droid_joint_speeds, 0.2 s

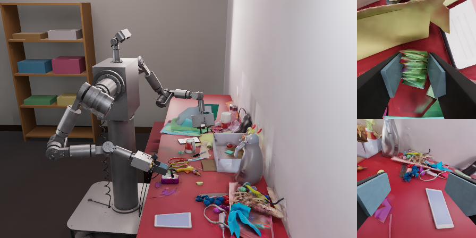R joints 59 -86 71 119 -48 -27 -152, 314 -409 174, 93 -1 -36, 9 -96 27, 82. L joints -117 -73 121 -77 -41 78 70, 490 362 27, 15 -31 -94, -99 4 -17, 35. Camera 512 -1715 906, -9 93 -34, 100 10 0

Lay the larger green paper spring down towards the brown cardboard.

[0.00, 0.00, 0.00, 0.00, 0.00, 0.00, 0.00, 0.00, 0.00, 0.00, 0.00, -0.01, 0.00, 0.00, 0.00, 0.75]
